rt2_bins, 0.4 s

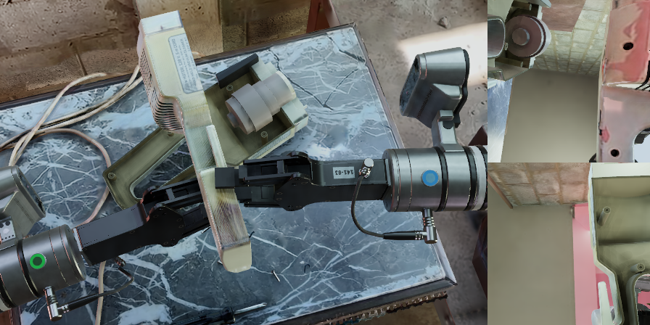R 323 -22 222, 23 97 -1, 0 -1 -100, 31. L 336 -12 162, 11 -99 -1, 14 1 99, 33. Camera 119 21 790, 36 -10 -93, -26 -96 0

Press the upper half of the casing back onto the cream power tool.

0 128 128 128 129 128 128 66 128 128 129 128 128 129 193
